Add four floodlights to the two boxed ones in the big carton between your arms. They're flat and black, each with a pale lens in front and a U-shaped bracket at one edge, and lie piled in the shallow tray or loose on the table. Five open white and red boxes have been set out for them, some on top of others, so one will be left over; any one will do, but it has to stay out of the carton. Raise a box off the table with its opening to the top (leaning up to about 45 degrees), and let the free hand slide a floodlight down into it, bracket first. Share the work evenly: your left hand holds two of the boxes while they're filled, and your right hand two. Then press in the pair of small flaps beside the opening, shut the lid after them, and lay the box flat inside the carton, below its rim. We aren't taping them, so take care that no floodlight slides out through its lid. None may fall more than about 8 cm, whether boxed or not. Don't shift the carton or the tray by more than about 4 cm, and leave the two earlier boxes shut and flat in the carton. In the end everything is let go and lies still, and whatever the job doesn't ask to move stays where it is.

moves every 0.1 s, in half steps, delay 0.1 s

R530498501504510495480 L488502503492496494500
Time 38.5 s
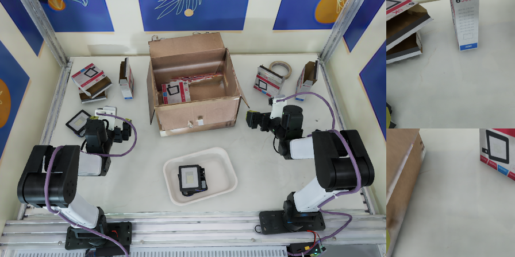C559 R564716401471544585596518523093 L427715392498540592599513497093

R561496499510520490480 L474506505484490485500
R586494501514526485489 L463504509479486478500
R595480515519530485500 L455490513476482472500
R593464534523528483500 L453484512475480468500
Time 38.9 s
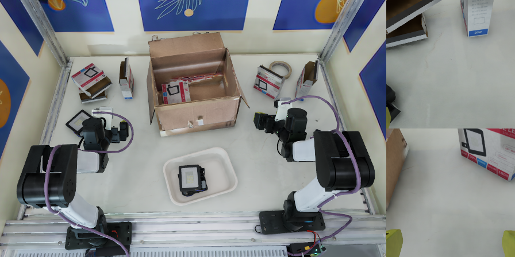C559 R571718400480545587598516514074 L423719392495549587600508502093

R564464535521520486500 L468482505480486474500
R561468532518518486500 L468494498475484470500
R560464534521518486500 L468504493469482468500
R561462535520518488500 L459502494467476464500
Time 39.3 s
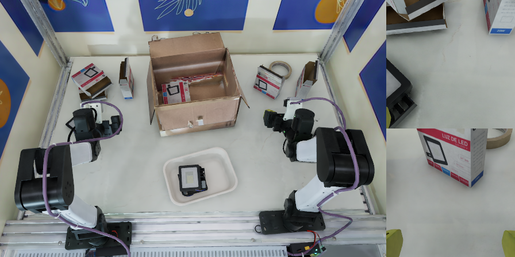C559 R582718402493542591599511503074 L415719393493562578599495513093

R554464532517516488500 L456500494465474463500
R547462531517512488500 L461506488459474461500
R545462530517512488500 L464514485456474458500
R546466528516512489500 L466514481452472458500
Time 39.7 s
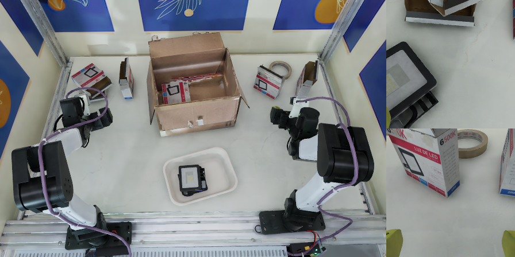C559 R588717404499540592600508497074 L408716394492571570595485526093

R545466527516512489500 L468512480452472458500
R545466527516512489500 L470504479453472459500
R545464527517514488500 L472500478456474458500
R546466526515514487500 L474496475458474460500
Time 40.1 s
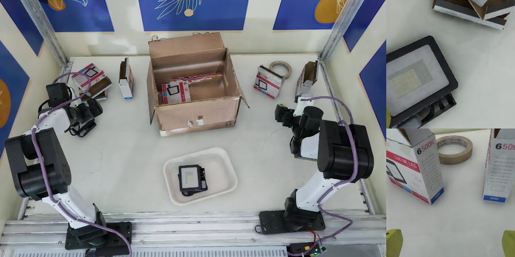C559 R593716406505538592599506492074 L400716396496584555587476543093

R546464526515514487500 L472494474458474460500
R547464524514514488500 L477494467456474458500
R548462522516514489500 L480492464456472458500
R547466521516514489500 L485496458456472458500
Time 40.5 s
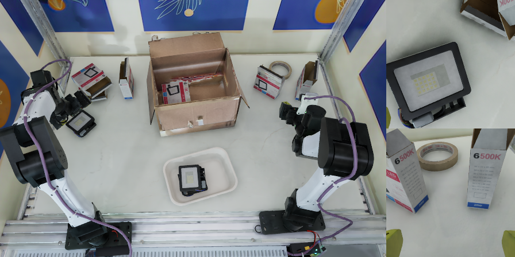C559 R598715407511536593599504486074 L393713397503591541577472558093

R545468520515512491500 L490498454459474458500
R536470518513510490500 L500500454464480465500
R528468516512508491500 L503506460472484471500
R521470516512506491500 L509510466477488477500
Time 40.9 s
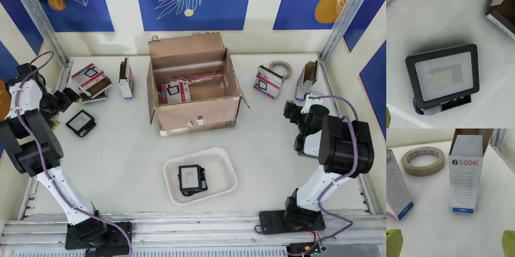C559 R603714408516534593598503482074 L388712395511595529565471570093

R519474515511504493500 L507512475482490481500
R517474513511504493500 L499512482485492483500
R517474513511504493500 L497512485487492485500
R516474515511504493500 L495510486488492486500
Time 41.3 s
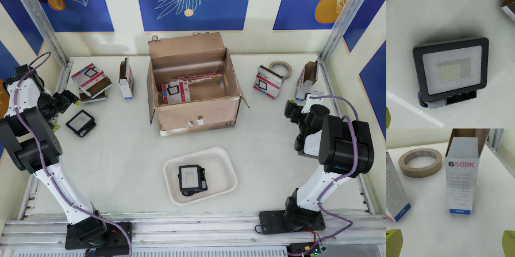C559 R603714408517534593598502481074 L387714393515596524561472574093

R516474515511504493500 L501506486490494487500
R515476514509504495500 L507500485491496488500
R514478511508502493500 L507498485491496488500
R509484507505502496500 L508496486493496489500
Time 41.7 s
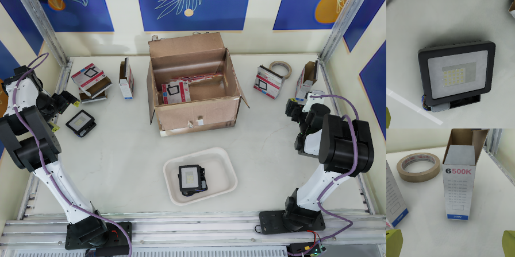C559 R605713409519531593598502480074 L386715393516596523560473575093

R505492504 L507498488493496489500
L507500485493496492500
L506502489495498494500
L503502492
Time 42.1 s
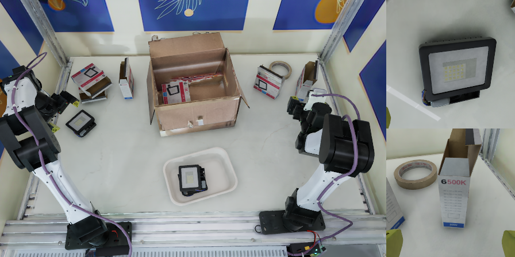C559 R606711410520529594598501479074 L386715392518596521558472577093

L502502497
hold
hold
hold
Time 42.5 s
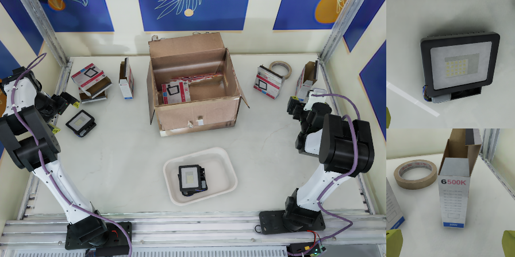C559 R606711410520529594598501479074 L387715391520596520557472577093

L497522508
L494544511506502502500
L493558512506504502500
L494564511506504502500
L506558518503504502500
L521550522503504502500
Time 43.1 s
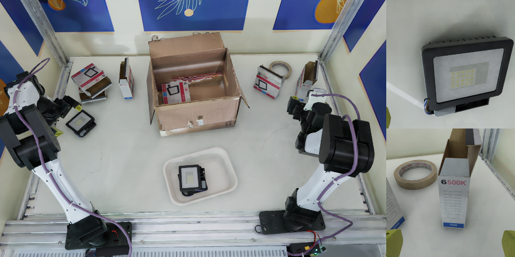C559 R606711410520529594598501479074 L387721392521596519557472577093

L524544524503504502500
L522540520
L522528530504504505500
L519516540505502506500
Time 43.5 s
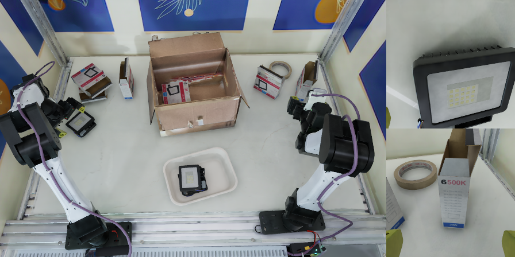C559 R606711410520529594598501479074 L388726394521596520557472577093

R496506522511502499500 L518510542504502508500
R491510544522504497500 L514506541505502509500
R500528558526510495500 L514508528495502514500
R505526559531512493500 L513512515487502517500
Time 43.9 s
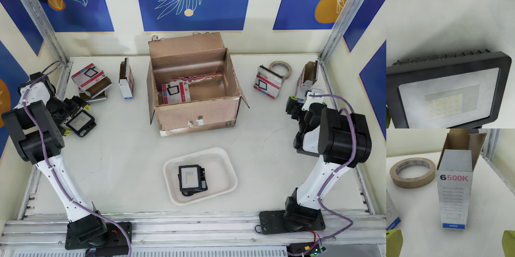C559 R606716413521528594598500478074 L391728397520596519557472577093

R512494543529510495500 L511512511488502516500
R518480539529510495500 L514516505482502516500
R516476538529508495500 L509516502481502518500
R513488535524506496500 L507516501482502516500
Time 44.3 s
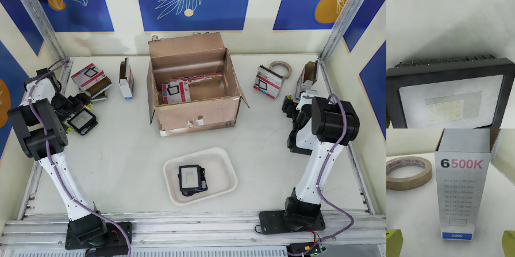C559 R607722421526520595597499474074 L392729400515598514559480578093

R509502527517504498500 L510516500482502516500
R508498522514502498500 L510514500485502516500
R509492525515500497500 L509514502486502515500
R506492515511500499500 L510512500489502511500
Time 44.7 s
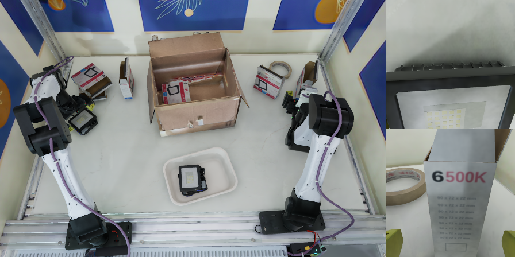C559 R609723427527513595596499472074 L392731400510599507559489580093

R505498509508500499483 L507510501490502510500
R504500508508500499483 L506510502491502508500
R507502511507500498491 L506512502491502508500
R508506509506502499500 L506512502490502510500
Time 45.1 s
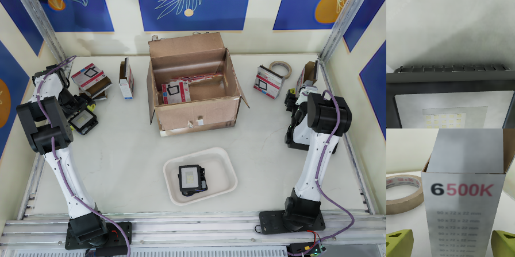C559 R610723430528510596596499472057 L392732400508600503559493580093

R511504509506502499500 L505512504490502510500
R509502505 L506508502493504509500
R508502499 L507506501494504508500
R506500495 L507504501497504508500
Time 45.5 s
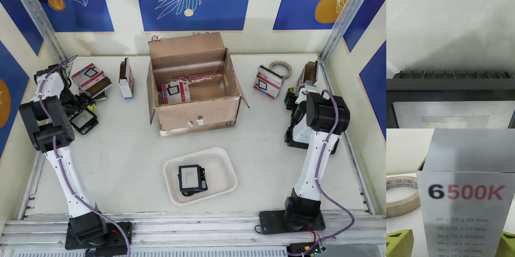C559 R610724432528509596596499472057 L392733401507600501558496581093

R506500495 L507504501497504508500
R506500495 L507504501497504508500
R505500496 L506504499495504506500
R502500497 L503504500
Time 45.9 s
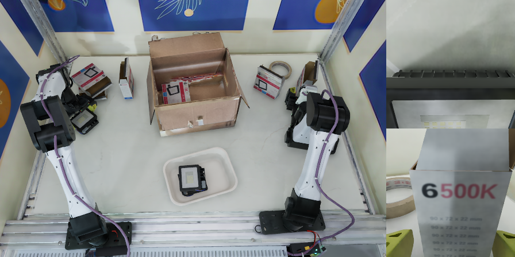C559 R611724431528507596596499472057 L392733401504600500560498580093

hold
R500504497
R500504497
R500504497
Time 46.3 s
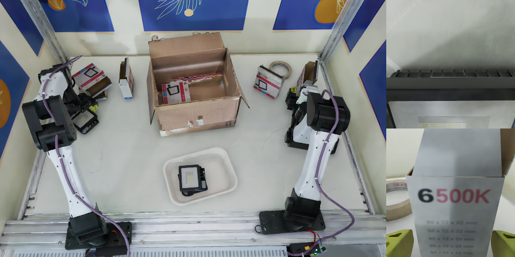C559 R611723431528506596596499471057 L393734401503600498560499580093

R500506497
R500506497
R500504497
R500504497
R498504499
R498504499498500499471 L471498505
R498502499500500500471 L441498510498500499500
R498502499500500500485 L441498510
R498504499500500500492 L456500501
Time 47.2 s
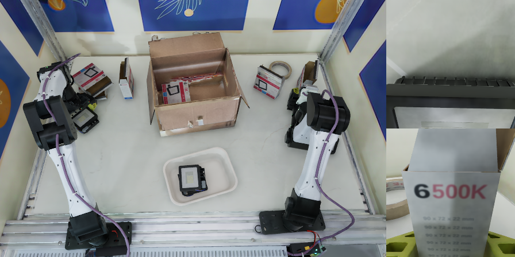C559 R611723431529507596596499471037 L390733404503600499560499580093

R498502499500500500492 L480500490498502499500
R498500499497500500492 L503502492497502498479
R500498497494500501490 L512502497498502499479
R498490493490500503490 L512502497498502499483
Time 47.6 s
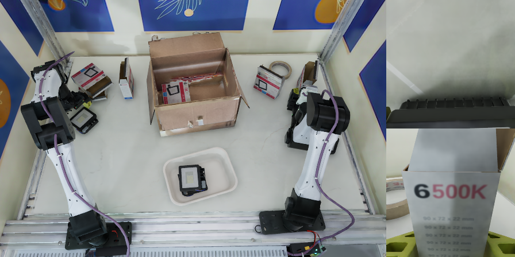C559 R611723431529506596596500471037 L386733405503600500559499581090

R495484486486500505490 L506502495498500499483
R476444492491492515490 L509478489497500498483
R457406500496484528490 L511452486
R444370500507478536490 L517414468497506488490
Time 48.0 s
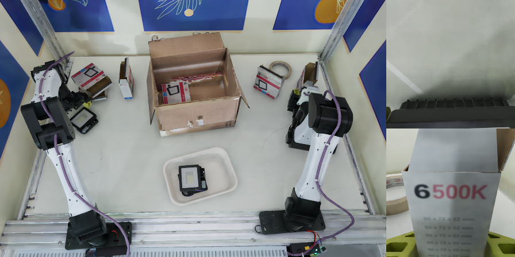C559 R611721428528512595596501471037 L387732404503600499559499581090

R434350497515474542490 L522382456502510478490
R426372488514472541490 L542394459510516475490
R424402481508472539490 L565408469521524476490
R426422478505472536490 L576422480529526479490
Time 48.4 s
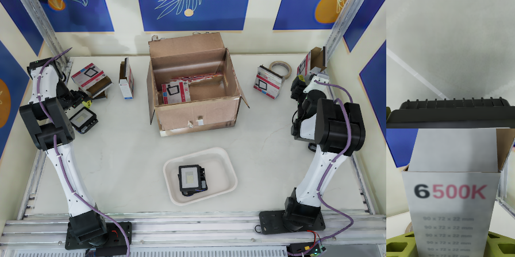C559 R605699427520506598596519479037 L390725400510599495562498578090

R444448484501478528490 L559440495529522485490
R432432473504476531490 L574428506538526487490
R417414461505472536490 L599410506545532487490
R399394441508466542490 L622384499550536488490
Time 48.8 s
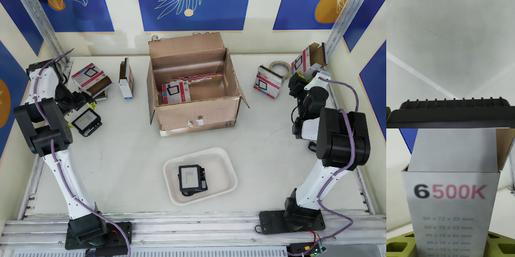C559 R598691424512507599593534486037 L399720395516599499568489572090

R419410457508472532490 L595392511546528490490
R418424452504470534490 L592390516549528490490
R421456451495470532490 L581410510543526490490
R413460440493468532490 L584416499540526491490
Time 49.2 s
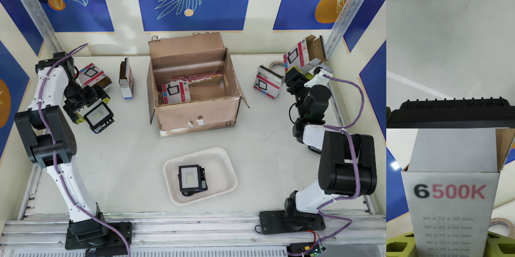C559 R588677417501502600587549499037 L414708394520597512577477559090

R412448437497468530490 L586408501543528490490
R433460453497476523490 L569418508540522491490
R434472451496476522490 L565418508540522491490
R431484446493474522490 L568420504540522491490
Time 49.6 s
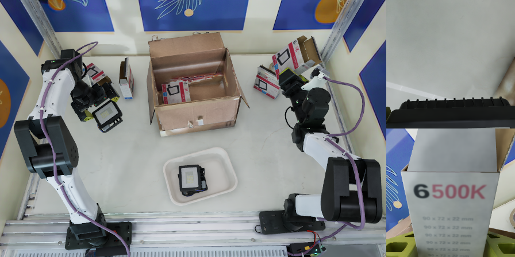C559 R579671409490501599580560508037 L425700392523595519582471549090

R420480433492470524490 L580414499543526490490
R433472446497474518490 L570418501540524491490
R435474444495474516490 L569414503541522489490
R433488440492474517490 L567414502543522488490
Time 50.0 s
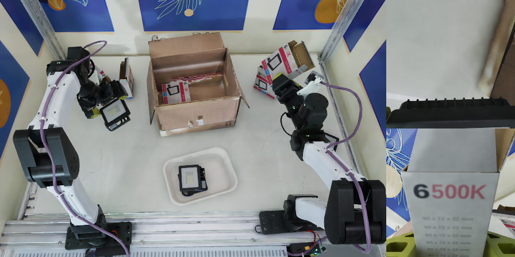C559 R570668402480502598573567513037 L434693390526593526585465539090

R421494429488470519490 L578410497543524488490
R437492441492474514490 L567418499540520488490
R440494441490474513490 L570412498541520486490
R438504437489474511490 L571412497542518485490
